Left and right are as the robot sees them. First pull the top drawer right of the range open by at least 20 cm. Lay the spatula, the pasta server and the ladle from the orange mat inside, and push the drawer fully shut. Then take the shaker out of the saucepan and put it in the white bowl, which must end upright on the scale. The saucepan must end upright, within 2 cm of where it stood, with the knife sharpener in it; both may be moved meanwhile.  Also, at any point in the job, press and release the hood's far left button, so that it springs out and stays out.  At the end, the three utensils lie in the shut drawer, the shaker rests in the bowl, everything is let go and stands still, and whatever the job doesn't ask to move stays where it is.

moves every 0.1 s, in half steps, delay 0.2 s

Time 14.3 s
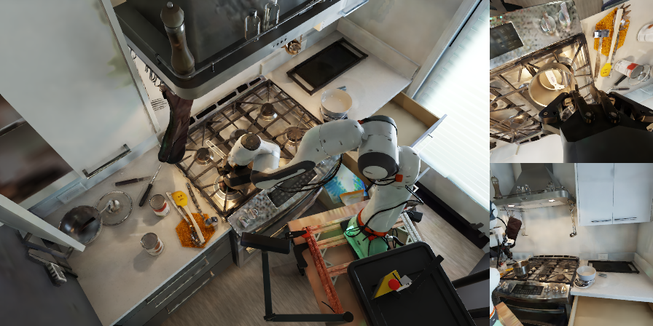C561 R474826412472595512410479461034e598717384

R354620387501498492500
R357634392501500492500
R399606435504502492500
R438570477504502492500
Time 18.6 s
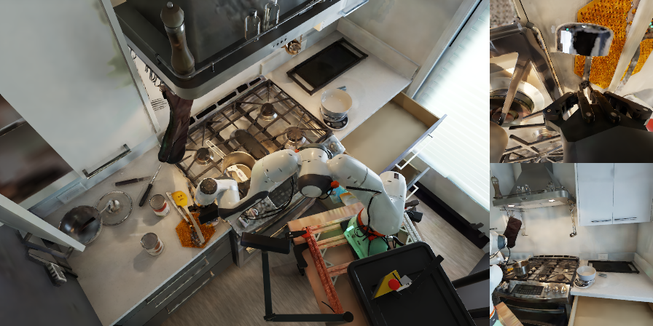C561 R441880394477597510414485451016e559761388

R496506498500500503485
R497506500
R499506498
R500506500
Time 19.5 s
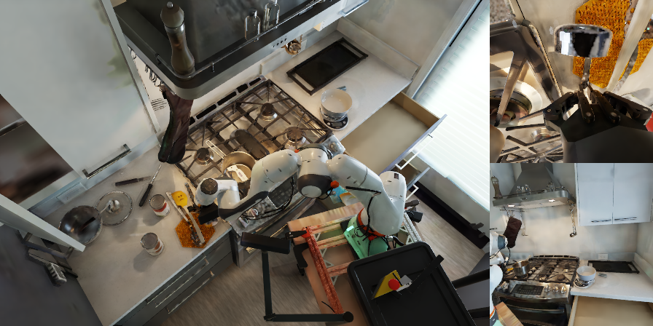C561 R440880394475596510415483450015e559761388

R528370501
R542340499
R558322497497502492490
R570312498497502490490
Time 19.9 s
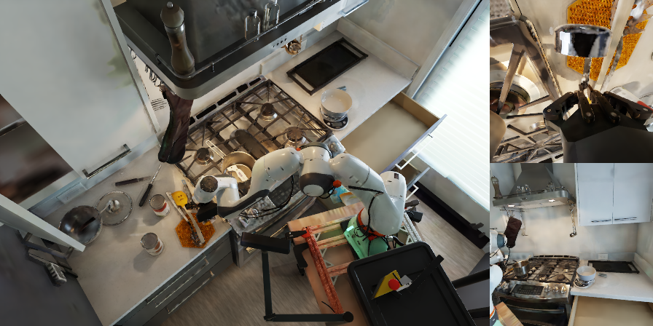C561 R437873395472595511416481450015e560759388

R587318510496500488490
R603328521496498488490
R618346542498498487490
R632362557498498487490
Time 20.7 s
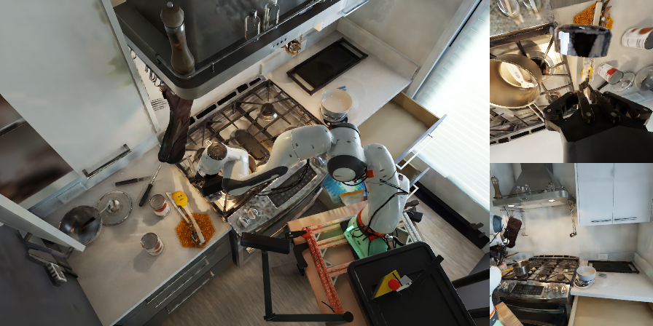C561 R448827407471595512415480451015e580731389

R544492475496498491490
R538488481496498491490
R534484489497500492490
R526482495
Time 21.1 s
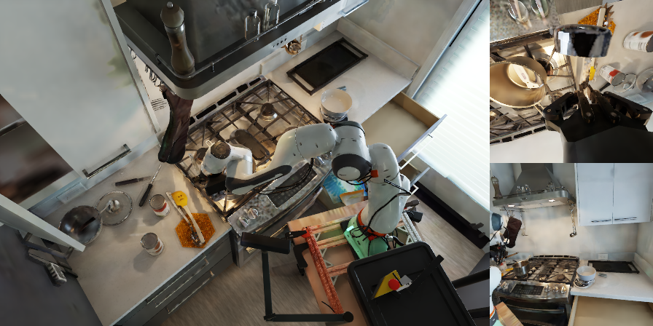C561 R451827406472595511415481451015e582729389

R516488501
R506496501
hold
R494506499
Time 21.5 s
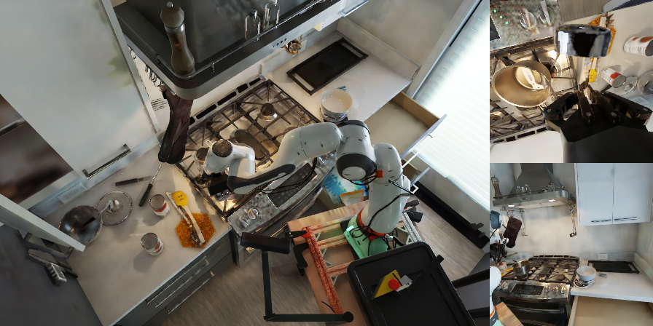C561 R456825405476596510414483451015e585726388

R493506500
R493504500
R491504502
R491504502
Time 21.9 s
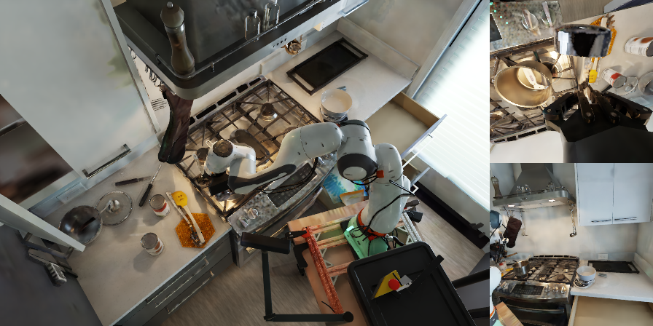C561 R457825404476597510414484451015e586725388

R491504502
R491502502
R491502502
R491500502
R491498502
R493498500
R494498499
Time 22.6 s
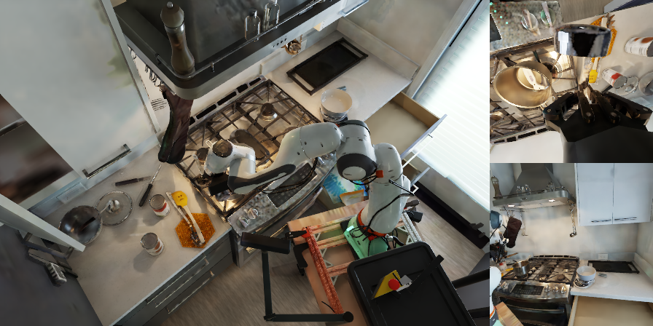C561 R457825404476597510414484451015e585726388

hold
hold
hold
hold
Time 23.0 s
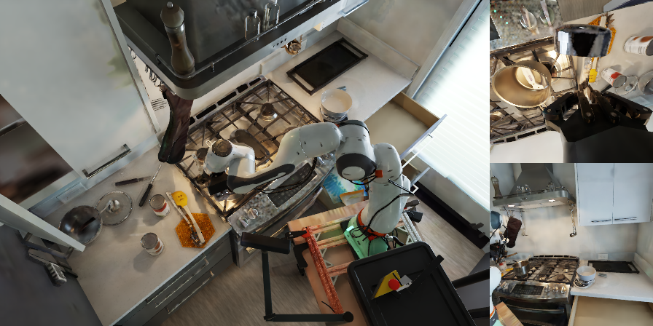C561 R456825405476597509414483451015e585726388

R546502535500508500490
R592502574499518498490
R636502606498526497490
R669496624498530497490
R685490624499530496490
R690488618499530496490
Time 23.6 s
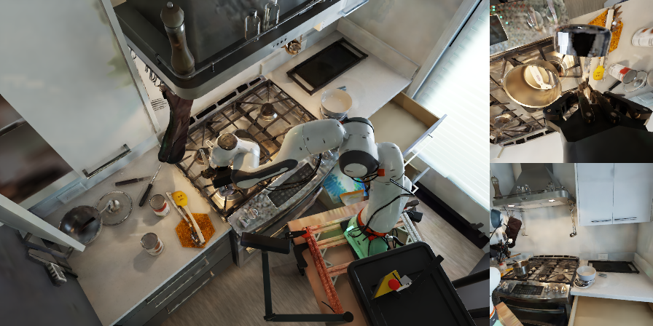C561 R464827415478597509410483459015e589724390

R690488611499530496490
R686490606499530496490
R685490604499530496490
R682492604499530496490
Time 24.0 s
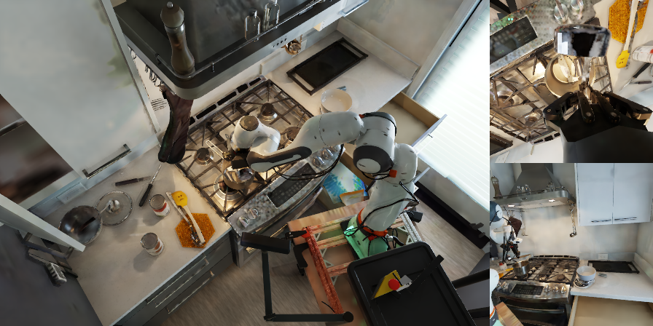C561 R488827435483598510404486474015e601717389

R679492604499530498490
R677494600499530498490
R677494598498530497490
R675494594498530497490
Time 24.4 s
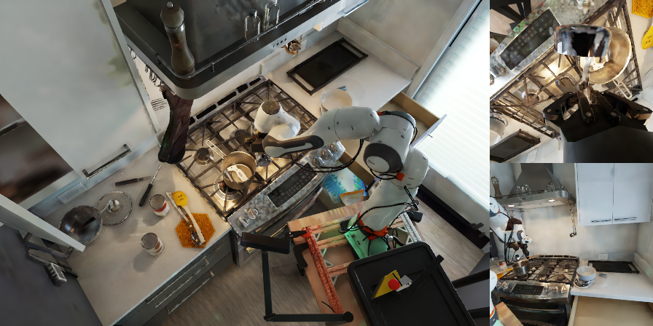C561 R512827453487599511401488490015e610713387

R676496589498530497490
R679498584496530495490
R682498577496530495490
R682500571495530494490
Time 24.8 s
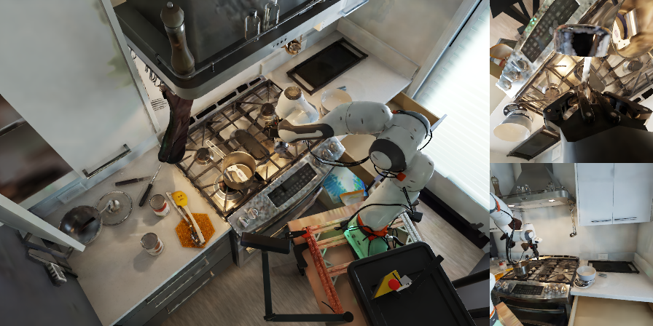C561 R536827471491599511401490506015e616711387

R683500566495528496490
R683500561496528498490
R683502556498528501490
R683502551501530502490
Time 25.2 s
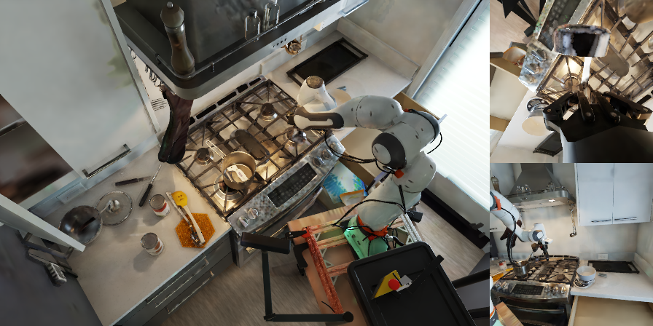C561 R563829487495599512403492522015e621710388

R682504547502530503490
R682504547505528504490
R681506545506528505490
R679510544506528505490
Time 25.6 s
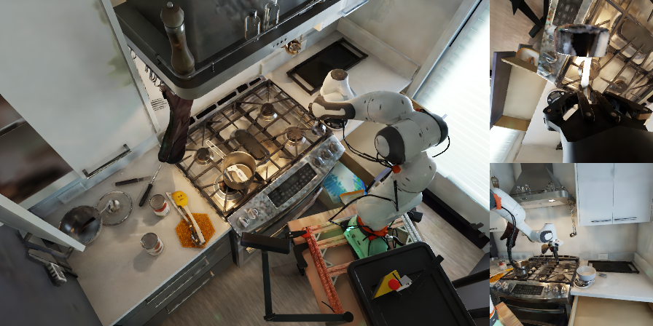C561 R587830497497599511407493535015e625710390

R680514541506528505490
R679518544506528505490
R678522545506528505490
R679524549506528505490
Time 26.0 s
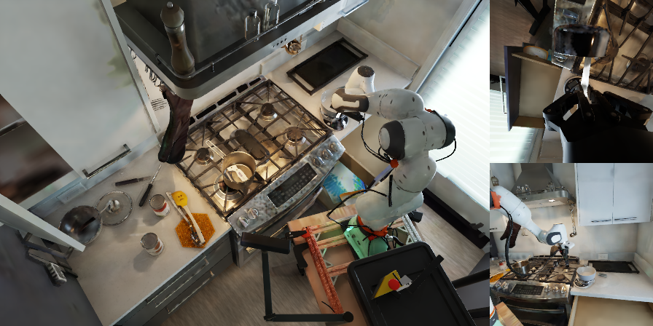C561 R619831506497599515414490550015e630710392

R678534555505530504490
R677546558507532502490
R667574558507532502490
R658598555507534502490
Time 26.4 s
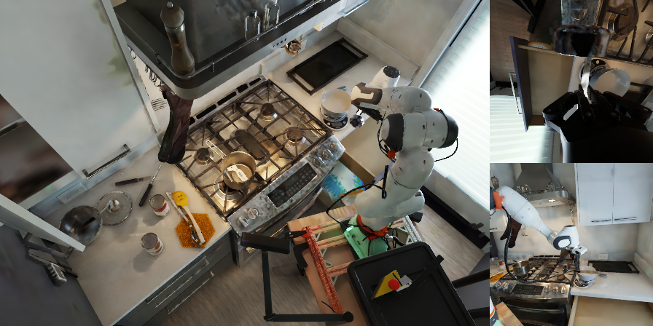C561 R646834512497598518424486563015e634713398

R635632547506524498490
R617656543505514496490
R583678535505506494490
R560690530505502494490
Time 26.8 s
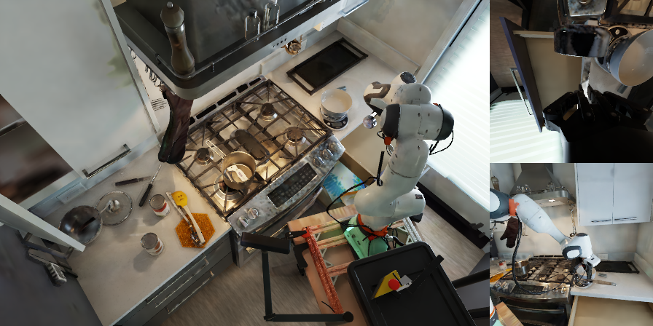C561 R667845517498598521434483573015e637718410

R535696524505500494490
R522698519506500495490
R515696516506500495490
R516696515506502495490
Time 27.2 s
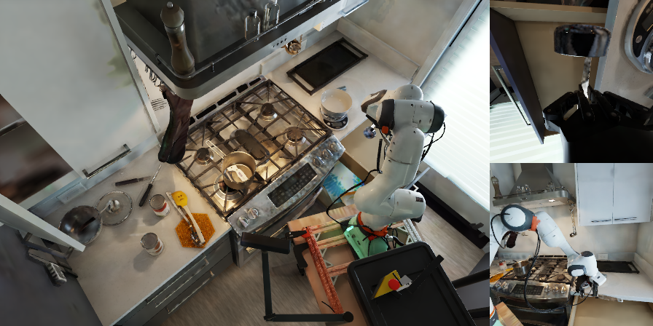C561 R678875519502597522435484575015e643735429

R516684515506502495490
R518672517508502497490
R516634518508500497490
R514598519508500497490
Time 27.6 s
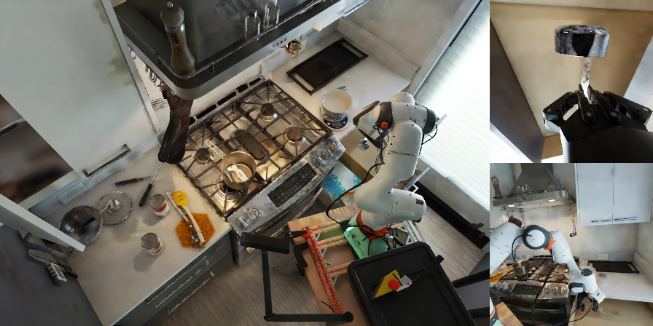C561 R679904519504597523435485575015e650754440

R512566519506500498490
R509546518
R506524515
R507510512
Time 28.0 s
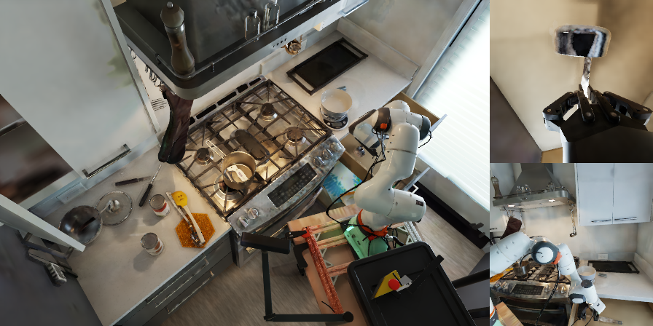C561 R680920519505597524436484575015e654768445

R506502508
R506496505
R504496502
R504496499
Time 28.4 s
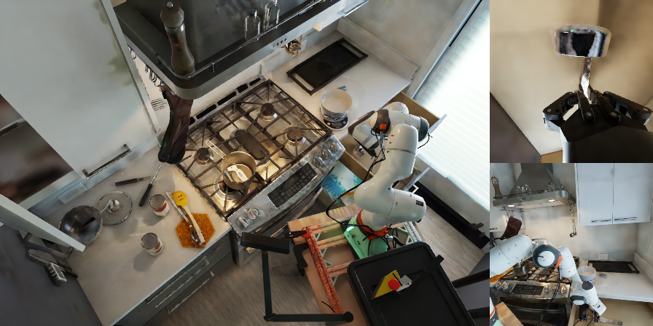C561 R680924521505597525436484575015e654772446

R504498499
R503498498
hold
R498500497
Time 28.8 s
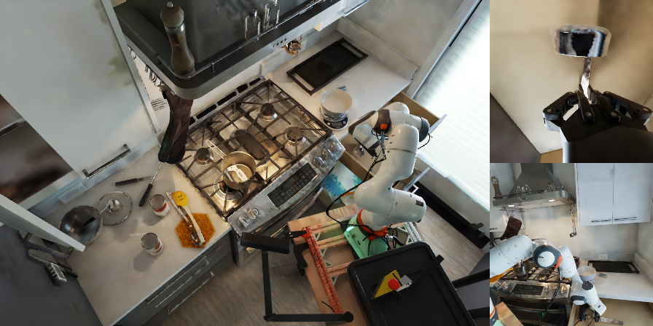C561 R681923522505596526436483575015e655772446

R498500497
R498500497
R499500496
R499500496
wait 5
R500498500500500500514
R500498500500500500509
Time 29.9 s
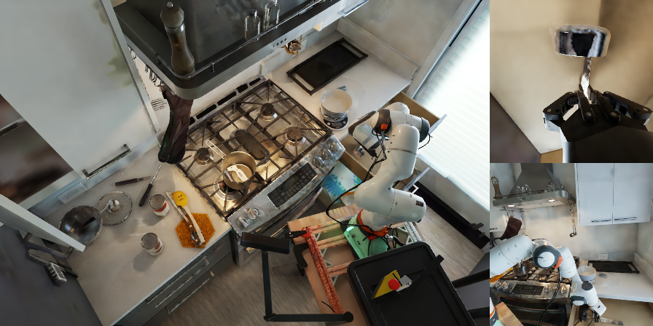C561 R681924521505596526435483574015e655772445

R500498500500500500509
hold
hold
hold
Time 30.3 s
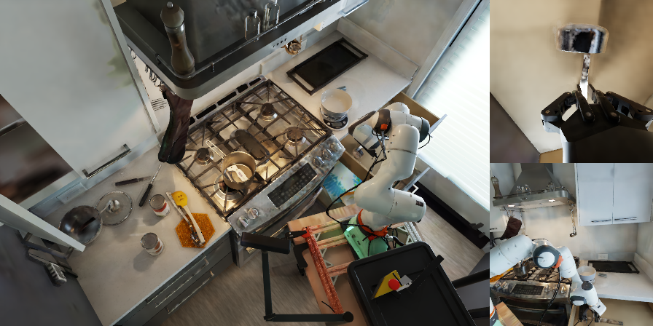C561 R681924521505596526435483574024e655772445

hold
hold
hold
hold
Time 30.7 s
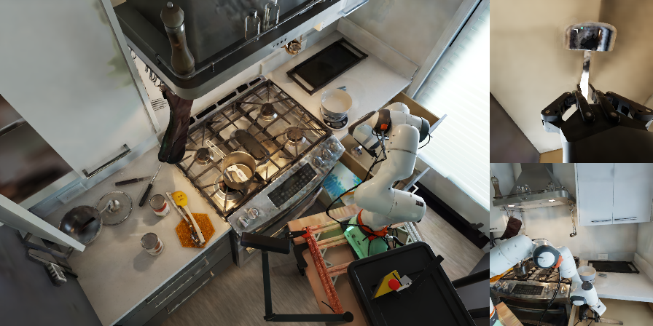C561 R681924521505596526435483574024e655771445

R497434500497500500500
R496370501494498499500
R492312499490498500500
R482278493487498502500
R463266480482498503500
R449270468482498503500
